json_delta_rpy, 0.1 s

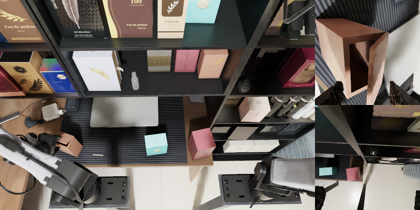R 276 -272 769, 47 0 -88, 0 -100 0, 94. L 240 470 179, 54 -23 -81, 77 -26 58, 51. Camera -88 49 1132, 47 -1 -89, -2 -100 0

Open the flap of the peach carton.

{"left": {"position": {"x": 8.4, "y": -2.9, "z": 6.5}}}
